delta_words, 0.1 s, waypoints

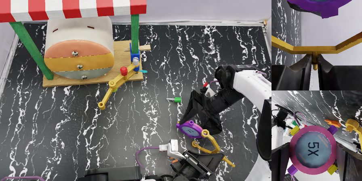R 188 770 245, -66 70 -28, 74 52 -42, 79. L 261 776 153, 66 -1 75, 0 -100 -1, 11. Camera 853, 0 90 44, 100 0 0

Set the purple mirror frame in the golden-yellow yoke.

R right 7 up 4 near 10 tipnear 1 close 41 L down 4 away 1 tipaway 0 close 11
